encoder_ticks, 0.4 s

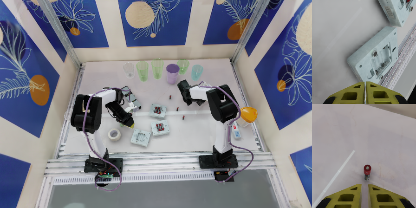R joints 22 115 67 -33 58 79, 396 -301 58, 39 -76 -52, -88 -47 1, 5. L joints -12 106 61 -68 37 35, 200 160 60, -43 -51 -74, -46 -59 67, 0. Camera -203 24 971, 52 -1 -86, -3 -100 -1
2298,3362,2816,1676,2711,2950,5,1915,3252,2744,1273,2464,2451,0

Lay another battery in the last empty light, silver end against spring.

2298,3358,2819,1669,2723,2950,5,1912,3249,2743,1278,2462,2451,0
